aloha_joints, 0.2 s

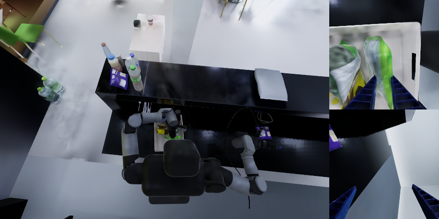R joints 24 -65 -20 -110 5 93 -66, 157 -764 256, -1 -96 -27, -28 -26 93, 102. L joints -98 32 -89 -90 113 69 109, 255 -35 126, -34 -16 -93, -94 6 33, 27. Camera 54 54 1281, 36 -2 -93, -1 -100 1
[-1.716, 0.562, -1.546, -1.567, 1.979, 1.204, 1.900, 0.26, 0.424, -1.138, -0.345, -1.927, 0.082, 1.629, -1.146, 0.99]

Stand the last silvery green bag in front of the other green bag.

[-1.721, 0.563, -1.545, -1.569, 1.982, 1.206, 1.898, 0.23, 0.424, -1.138, -0.345, -1.927, 0.082, 1.629, -1.146, 1.00]
